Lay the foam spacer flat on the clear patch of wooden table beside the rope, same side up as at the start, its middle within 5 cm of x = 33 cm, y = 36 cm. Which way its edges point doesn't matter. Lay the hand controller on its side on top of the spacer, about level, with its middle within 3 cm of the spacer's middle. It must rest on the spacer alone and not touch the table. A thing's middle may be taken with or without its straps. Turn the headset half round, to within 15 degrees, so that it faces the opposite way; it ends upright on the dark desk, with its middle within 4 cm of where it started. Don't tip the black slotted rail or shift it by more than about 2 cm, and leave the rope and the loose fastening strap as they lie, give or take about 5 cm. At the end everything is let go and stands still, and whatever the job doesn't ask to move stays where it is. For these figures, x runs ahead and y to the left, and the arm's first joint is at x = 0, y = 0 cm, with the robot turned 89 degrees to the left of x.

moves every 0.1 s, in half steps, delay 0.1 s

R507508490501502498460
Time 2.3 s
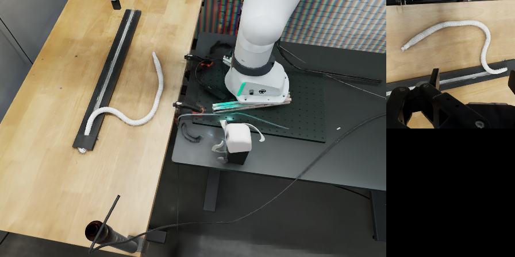C563 R443646423510595469472473408088e545546408

R512516481502504496460
R528540454502510492461
R540558431504514488470
R557580401505520485480
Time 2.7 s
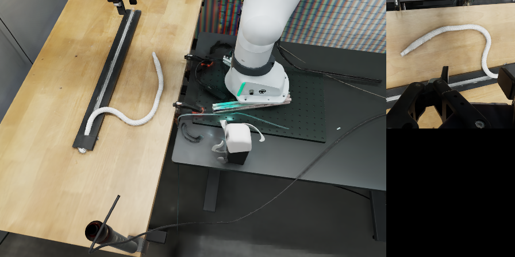C563 R445650420513594469469474408062e545546408

R570594381506524483489
R579600372508528484500
R582604369508530484500
R584604370509530482500
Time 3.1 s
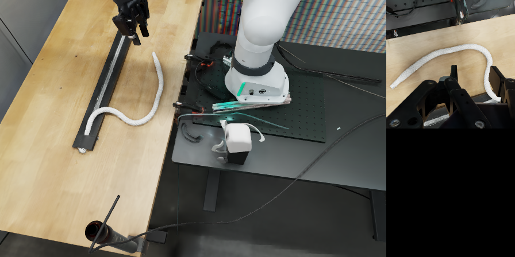C563 R455664404521593470458481411046e545546406

R585604373509530482500
R582604374509530482500
R582606375509530482500
R576610382509528482500
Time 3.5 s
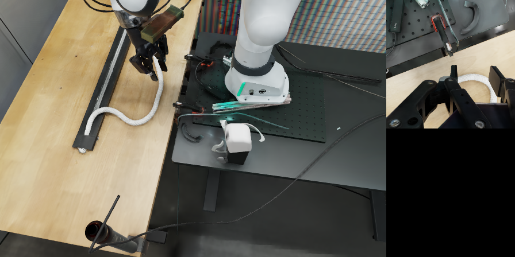C563 R468680384527592470445489417046e544546403

R572614391507526481500
R563616407506522483500
R554618420505518487500
R542610440505512491500
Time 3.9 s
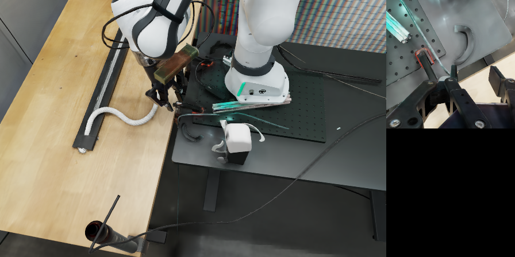C563 R479694369530590470437495422046e536546402

R534602455504508493500
R522578471502504496500
R512558477
R499534484
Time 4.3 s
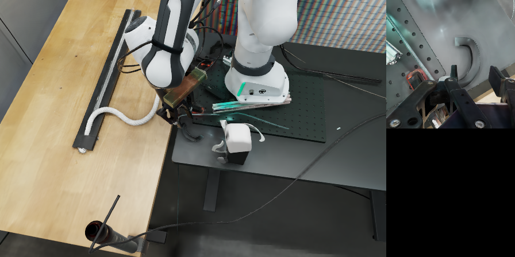C563 R487709362533590471433501426046e519549397

R492516485
R490506488
R490502488
R491500491
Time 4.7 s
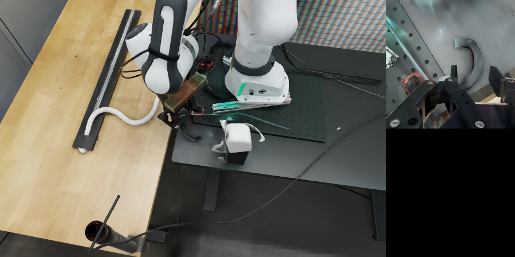C563 R487712361534589471433501426046e513550396

R493502492
R495502493
R498502495
hold
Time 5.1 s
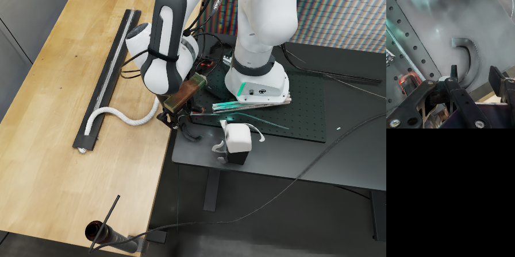C563 R486712360533590470433500426046e513550396

hold
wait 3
R499504497
R500510496500498500500
R504522488500494500500
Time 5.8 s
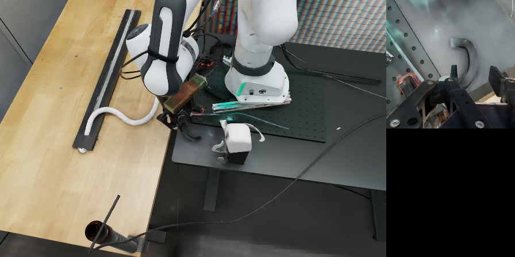C563 R486713360532590470433500426046e513550395

R508534484500490500500
R510542480501488498500
R511546479501488498500
R509542482499492497500
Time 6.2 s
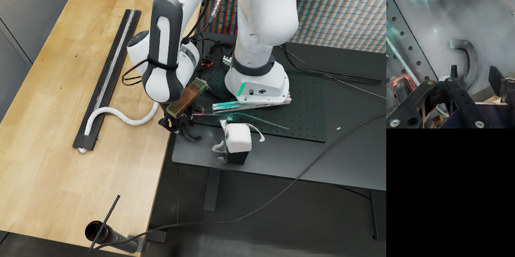C563 R487717358533590472436499423046e508553394

R507536486
R505526491
R503518495
R500510496
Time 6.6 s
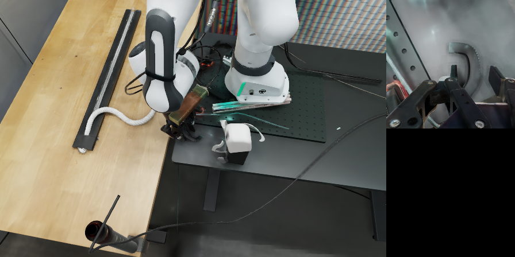C563 R488722356535590473438500421046e501556391

R499504497
R499500497500500500460
R498498499499500502460
R498498499499500502460
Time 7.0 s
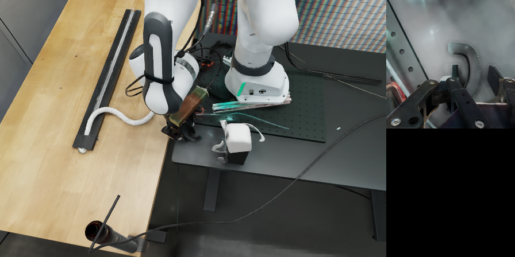C563 R489723355535589472439500421038e499557391

R498498499500500500467
R499498502500500500477
R499498502500500500484
R499498502500500500484
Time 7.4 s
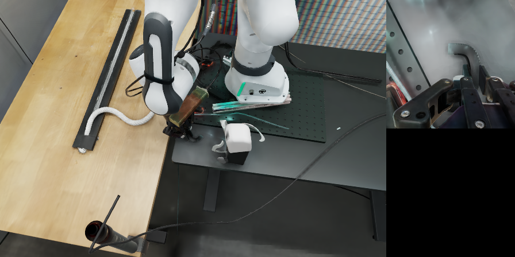C563 R488723355535590472439499421016e499557391

R499498502500500500485
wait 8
R499490502
R498484504
R488468501
R482452500
R457444483501498498490
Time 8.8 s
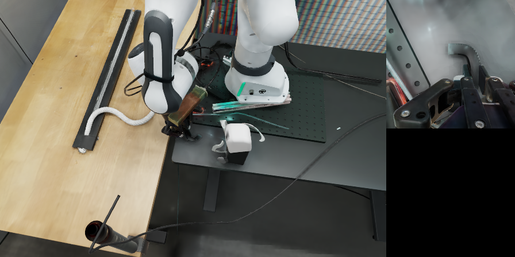C563 R487721355534590472439499421016e501556392

R433442468
R398456441499496497490
R373474419500494496490
R356498408501492494490
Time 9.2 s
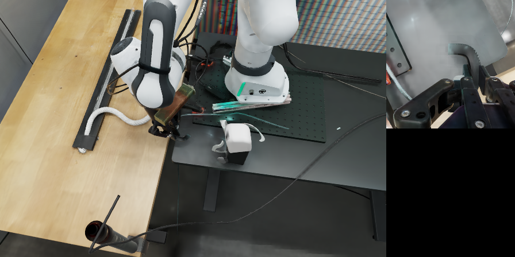C563 R478715352533590473441498419016e505554393

R346520401502492492490
R357546407503492490490
R367566417503494490490
R399580437504496488490
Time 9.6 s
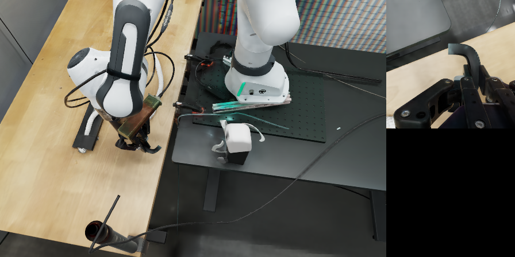C563 R452711338533591474446496416015e495560391

R428584452504496488490
R459576470505498491490
R482564482505498491490
R497546489505500494490
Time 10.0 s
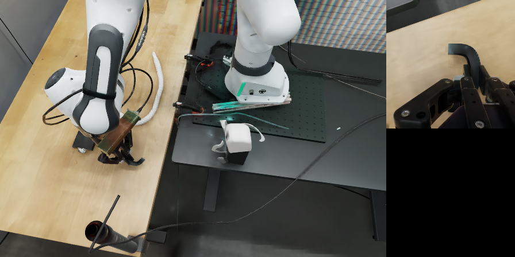C563 R441720332535590474448496415015e483570387

R502532492505500494490
R503522495505500496490
R504516497505500496490
R505514498505500496531
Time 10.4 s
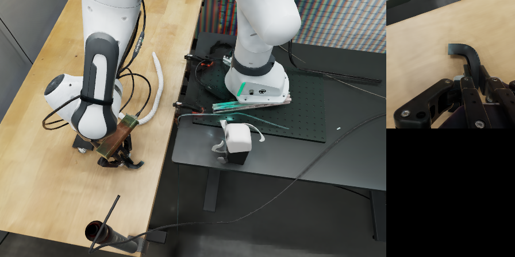C563 R440723331536590474447497415015e480573386

R505514498505500496531
R507516499505500496530
R507514499505500496521
R505510498504500497512
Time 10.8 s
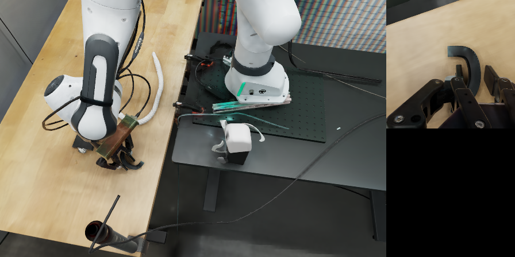C563 R440724331537590475448498415039e480574385

R503506499
hold
hold
hold
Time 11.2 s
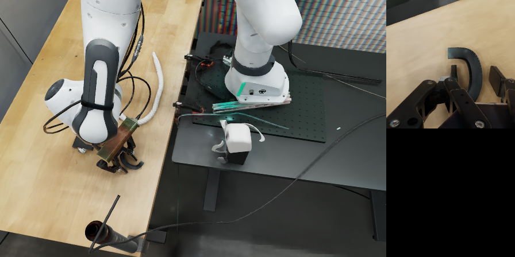C563 R441725330538589476448499415047e479575384

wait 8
R504488500499498497500
R506478501
R525458504497492489500
R544442507493488483500
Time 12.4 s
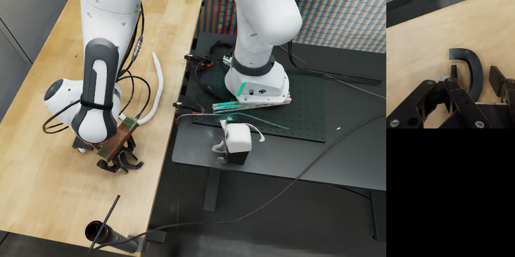C563 R442725331539589477448500414047e479574384

R585426514488480471520
R615420521482472461520
R650420527477466452517
R670426533473462448508
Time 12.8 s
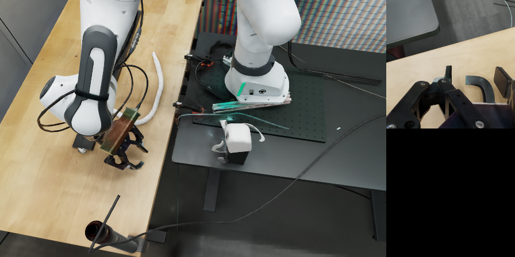C563 R454715332556580478457505410062e481571387

R678434530473462448500
R677442527473464448500
R665464515476470459500
R654482507479478467500
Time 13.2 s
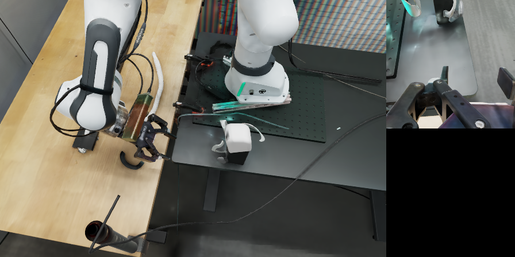C563 R480706338580558484477506403067e482570389

R631508495483486480500
R610522487486494488500
R577528481489500495500
R554530478489504499500
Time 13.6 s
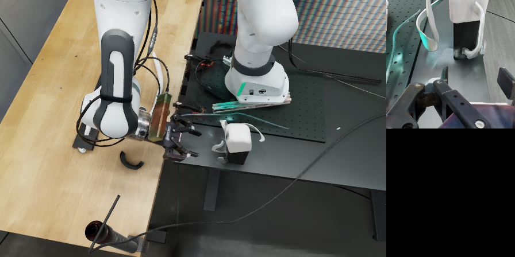C563 R499705340588546490487504401067e482570388

R529522479490504502500
R514516480491504504500
R506512480491504504500
R504510479491506504500
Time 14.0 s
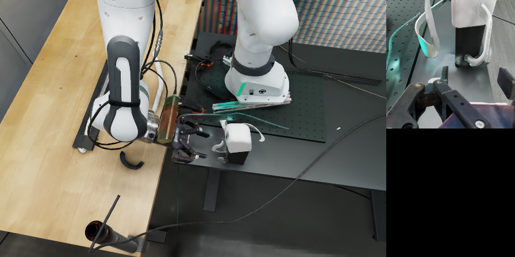C563 R504707340589545491488503401067e481571388

R504510479491506504500
R504510479493504505500
R503508486494504504500
R503506490
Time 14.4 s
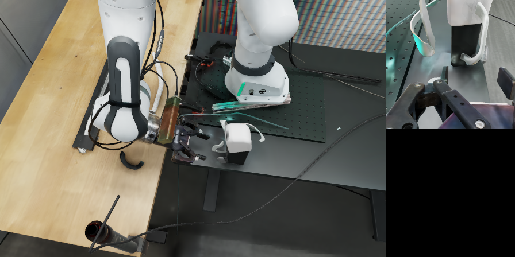C563 R504708338588546488486501401067e481571388

R502502496
R501502498
hold
hold
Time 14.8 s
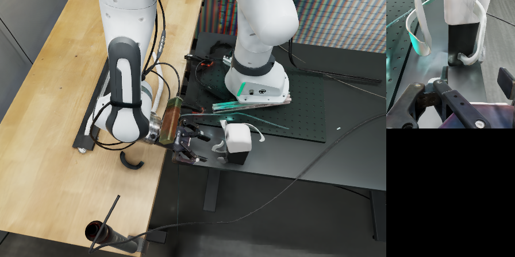C563 R504708337588546487485499401067e481571387

hold
R504502497
R509506496
R522514489500498500500
R534522481500496500500
R546528481
R552530482
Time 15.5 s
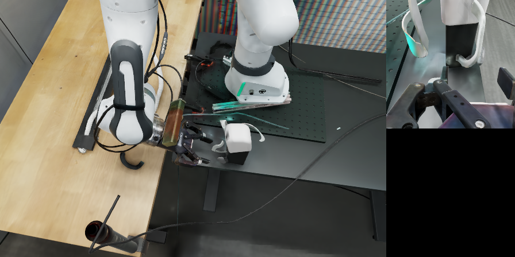C563 R507710336587547487486499401067e481572386

R547528488
R539524493
R524516497
R514510498
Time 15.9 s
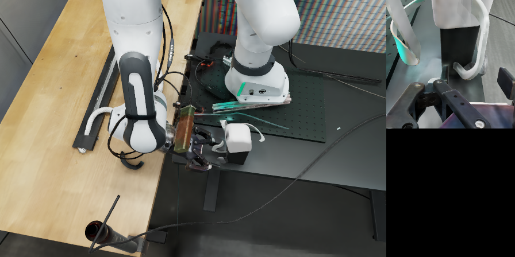C563 R514714334588547488487499401067e480574384

R507506499
R504504497
hold
hold
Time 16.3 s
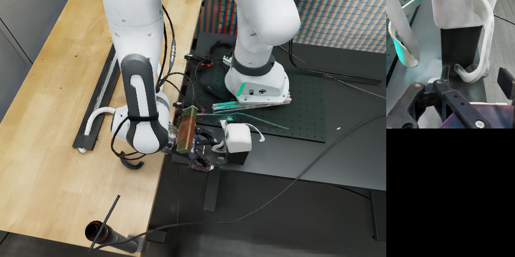C563 R515715334588547488487499401067e480574383

R501502498500498500460
R501502498500498500460
R501502498500498500460
R501502498500498500460
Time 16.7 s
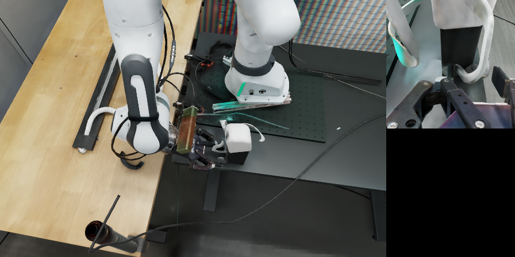C563 R515715334588547488487499401049e480574383

R500502500500500500460
R498500499500500500466
R498500499500500500466
R498500499500500500466
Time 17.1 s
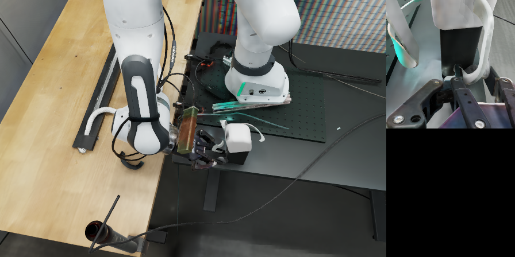C563 R516715333588547488487499401035e480574383

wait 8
R496498500
R491496500
R474486502
R459476506
R432464515504502502490
R411452524506502505490
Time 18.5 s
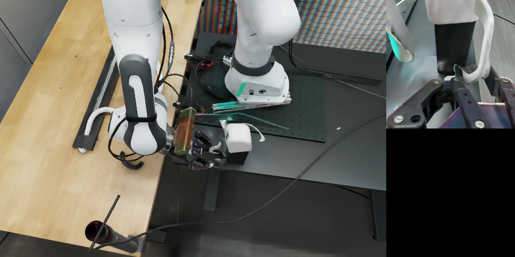C563 R512715332587548487487498401035e480574383

R392450530515506519490
R383450535522512531490
R386456534532518548490
R389464533538522562490
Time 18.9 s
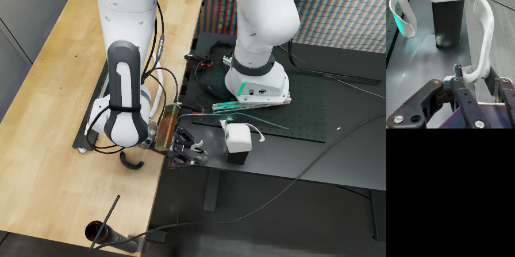C563 R496712333581557485482500402035e483570386

R394472536542524571490
R402476538544524576490
R407478538544526576490
R405480537542528575490
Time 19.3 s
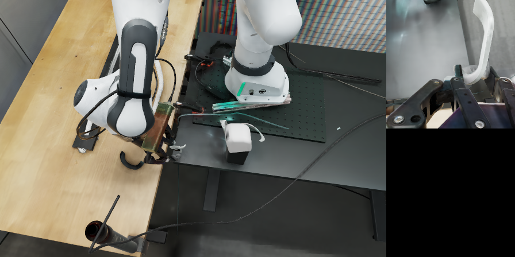C563 R476711334555583489468509406035e494561386

R402484533540530576490
R397488526540530576490
R398492515537530573490
R430492509525524553490
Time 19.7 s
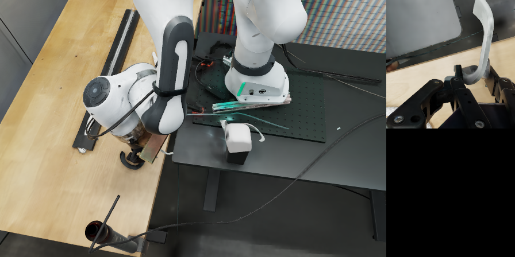C563 R459710336517598504452512413035e503557384

R429496502522524549490
R446500504516518535490
R428508499518520543490
R414518492522522549490
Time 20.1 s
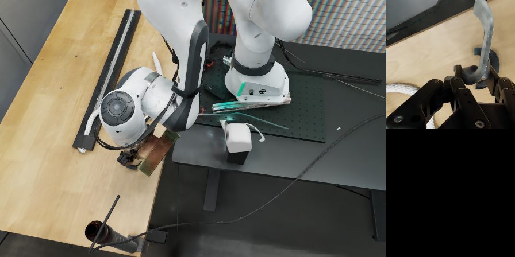C563 R450709336493599514442508419035e506557379

R417532491523520548490
R427544490520518540490
R448548496514512525490
R461546505511508517490
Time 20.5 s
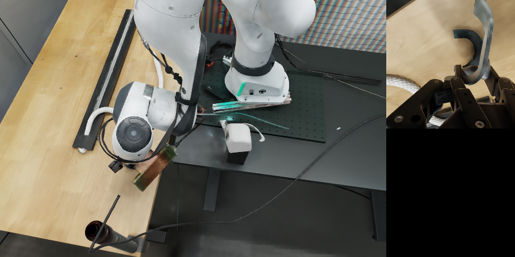C563 R441713333474594524434501425035e505562370

R471530512508506511490
R478518513505504507490
R483504511504504505490
R486498511
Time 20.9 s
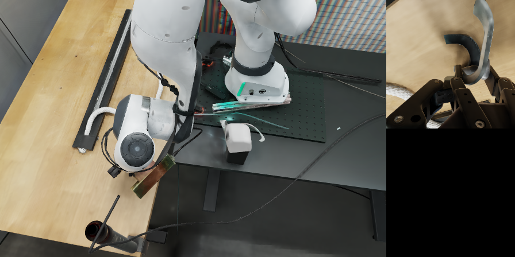C563 R438719333471592527433501426035e503566364

R489496512
R491496513
R493496514
R493496514
R493496514
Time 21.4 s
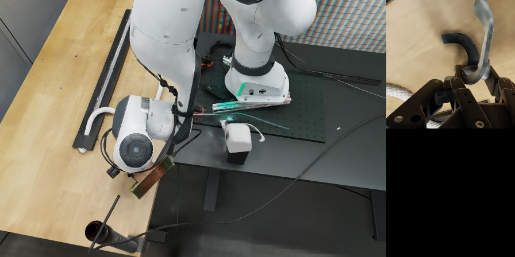C563 R438719332471592527432501426035e503567364

R495496511
R499496506
hold
hold
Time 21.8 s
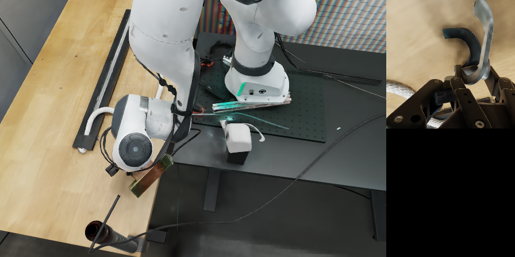C563 R437719334470591529432501427035e502567364

hold
hold
hold
hold
R499498502500500500519
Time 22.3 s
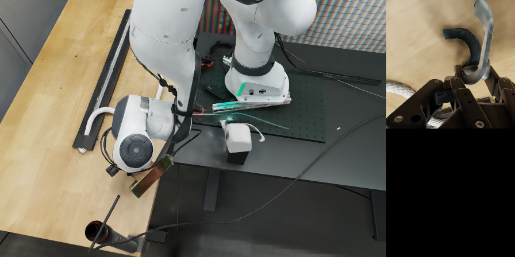C563 R437719334470591529432501427035e503567364

R500498500498500499519
R500498500498498499519
R500498500498498499511
hold
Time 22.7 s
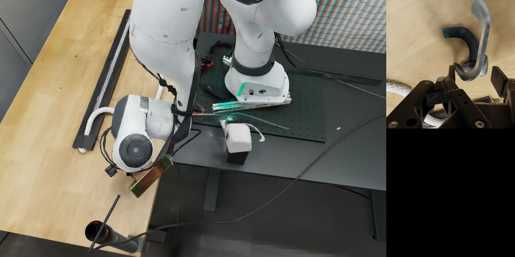C563 R436719334470591529432501427053e503567364

hold
hold
hold
R504502502
R504502502
R504502502
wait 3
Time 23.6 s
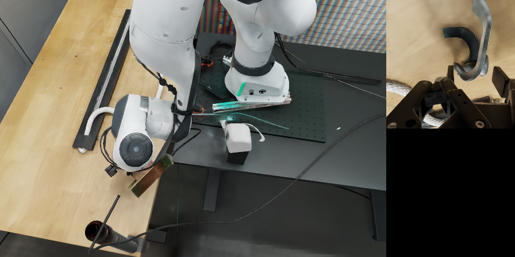C563 R437719334470591529432501427054e503566364

hold
hold
hold
hold
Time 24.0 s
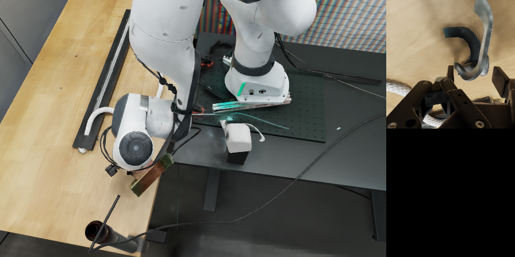C563 R437719334470591528432500427054e503566364

R501490498
R501480498
R508452497
R516428499499500497500
R546402503495494484535
R576384505491488473535
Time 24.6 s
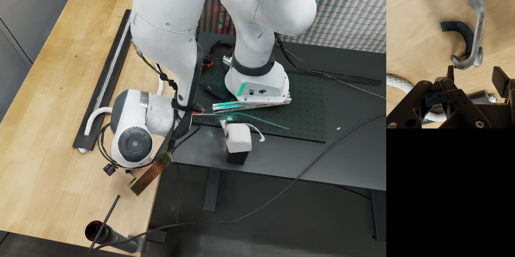C563 R437713333470592526434499425055e505563368

R615376512483480458532
R646374518478472446523
R670376524474466437514
R683380524471462434505
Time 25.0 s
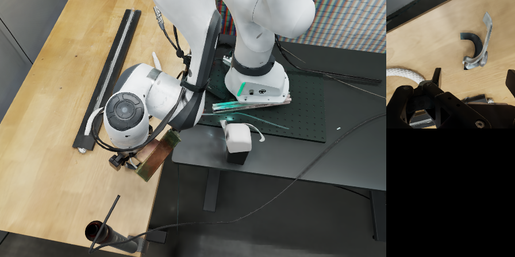C563 R450697332488598515443505418086e515553384

R689380520468458430500
R689382516467458429500
R690390511466460431500
R687398508467462434500
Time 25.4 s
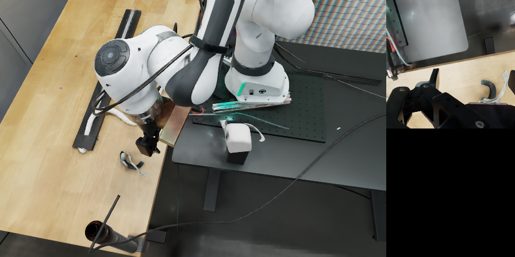C563 R476681335521598501463509407088e530547401

R686424505469468442500
R687448503473472448500
R668480500480480460500
R646500500486486470500
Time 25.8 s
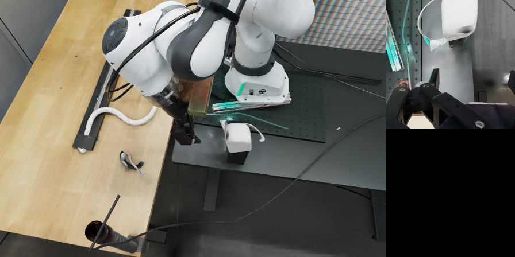C563 R501671337548588494482503402088e539546411

R605508497491494482500
R571508493496498487500
R539500489497502492500
R522496484
